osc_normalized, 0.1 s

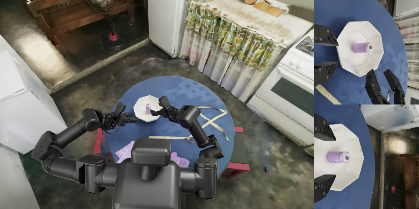R 522 6 172, 55 56 -62, 72 -70 0, 74. L 431 153 183, 53 -41 -74, -61 -79 0, 36. Camera -131 -46 1214, 55 3 -84, 5 -100 -1

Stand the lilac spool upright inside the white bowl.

done
